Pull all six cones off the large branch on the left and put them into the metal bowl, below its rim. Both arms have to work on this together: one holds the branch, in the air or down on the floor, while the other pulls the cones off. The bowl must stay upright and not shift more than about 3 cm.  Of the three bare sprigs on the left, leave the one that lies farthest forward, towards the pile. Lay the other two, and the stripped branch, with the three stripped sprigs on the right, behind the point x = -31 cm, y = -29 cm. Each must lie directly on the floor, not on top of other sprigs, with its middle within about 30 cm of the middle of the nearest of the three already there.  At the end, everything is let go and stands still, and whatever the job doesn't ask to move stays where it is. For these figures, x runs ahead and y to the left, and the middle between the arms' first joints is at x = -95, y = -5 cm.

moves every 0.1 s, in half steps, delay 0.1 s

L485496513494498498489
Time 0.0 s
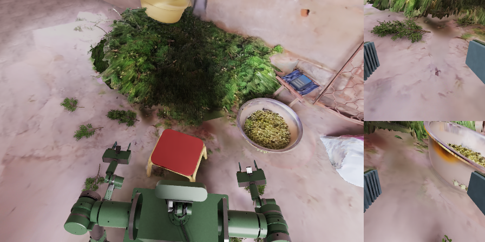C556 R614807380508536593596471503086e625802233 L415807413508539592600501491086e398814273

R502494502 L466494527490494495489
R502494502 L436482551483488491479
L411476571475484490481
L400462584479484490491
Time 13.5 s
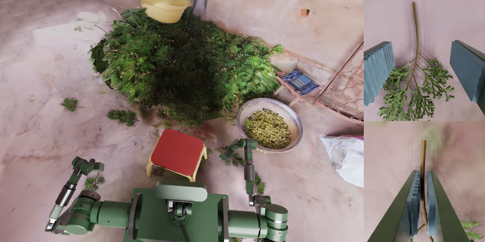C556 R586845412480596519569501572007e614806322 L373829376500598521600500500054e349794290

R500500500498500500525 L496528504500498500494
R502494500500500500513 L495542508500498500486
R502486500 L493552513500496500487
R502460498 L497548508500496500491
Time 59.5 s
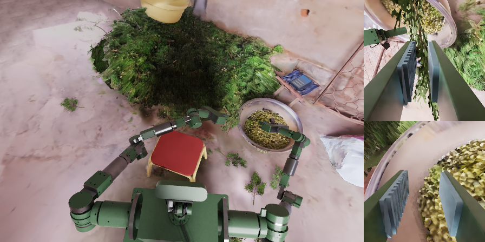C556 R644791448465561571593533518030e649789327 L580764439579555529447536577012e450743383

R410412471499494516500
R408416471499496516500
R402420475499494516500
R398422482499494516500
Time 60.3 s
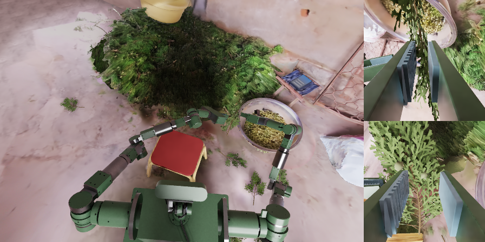C556 R601758440445550567580555525030e637787339 L580764439579555529447536577012e450743383

R472486502
R494496500
hold
hold
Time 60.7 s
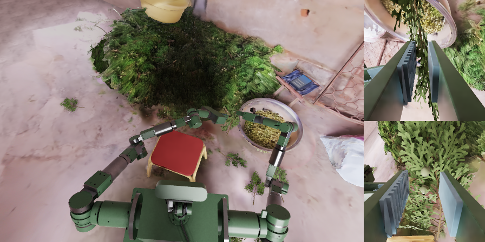C556 R598756440443549566578557525030e634786342 L580764439579555529447536577012e450743383

R493508511500502500500
R483516519500504500500
R474522528498504500500
R470526532
R476520526500502500495
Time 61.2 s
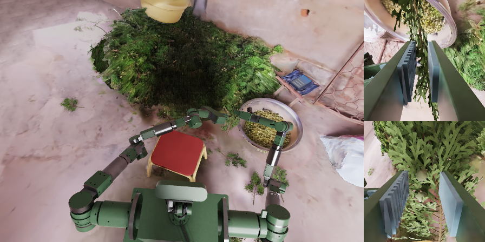C556 R594761444445551566579557522030e631787343 L580764439579555529447536577012e450743383

R483514519500502500495
R491508511500500500473
R498502502500500500474
R500500500500500500487
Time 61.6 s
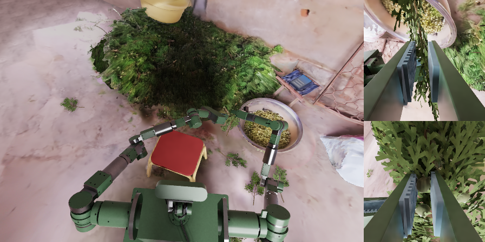C556 R591763448445551567579557522013e629788343 L580765440578555529446536576012e450743383

R500500500500500500487
R502498498500500500487
R504496496
R511490487
R518482479
R522482476
R520482476
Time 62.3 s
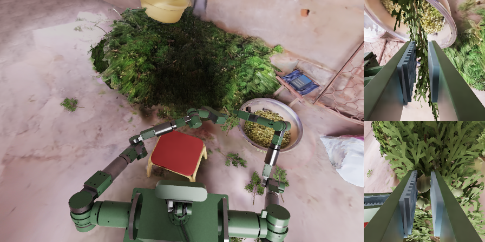C556 R594760445446550567579557522013e631787343 L580764439579555529447536577012e450743383

R511490487
R502498498
hold
hold
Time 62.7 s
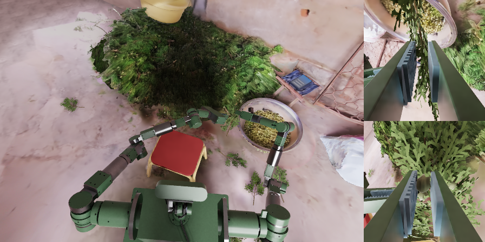C556 R596758443446550567579557522013e634787342 L580764439579555529447536577012e450743383

R524508498500500496490
R548518498501502492490
R583534504501504488490
R609548510501504484490
R616556519501504482490
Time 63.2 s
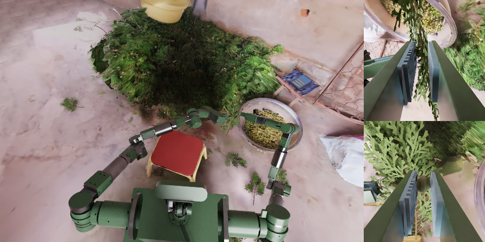C556 R612766443451555568585549521013e640786338 L580764439579555529447536577012e450743383

R612560526501504484490
R609564534501504484490
R603568538501504484490
R599574541501506484490
